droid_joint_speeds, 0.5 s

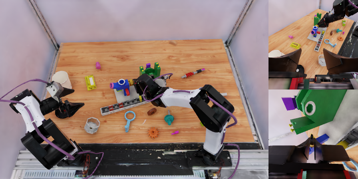R joints 47 106 59 10 25 106, 376 33 108, 81 24 -53, -50 -18 -85, 12. L joints 43 72 53 -87 78 106, 227 296 216, 62 -76 -21, -77 -63 0, 85. Camera -179 3 955, 51 4 -86, 1 -100 -4

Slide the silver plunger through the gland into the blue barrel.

[-0.10, 0.24, 0.75, -1.11, -0.28, 0.11, 1.00, 0.00, 0.00, 0.00, 0.00, 0.00, 0.00, 0.00]
